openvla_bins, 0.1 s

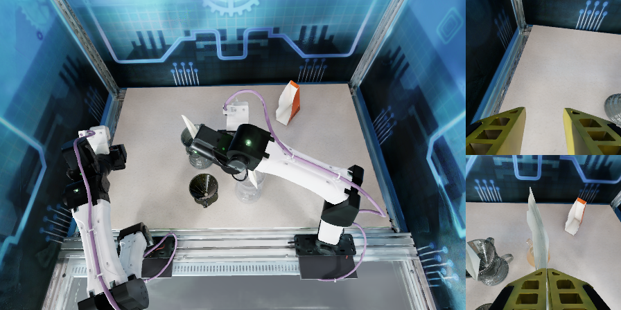R 23 -74 717, 12 -49 86, 99 -1 -14, 0. L -373 -16 791, -14 -42 90, 98 -17 7, 35. Camera 941, -2 -49 -87

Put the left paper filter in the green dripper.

123 135 126 125 125 126 0 128 128 128 128 128 128 99
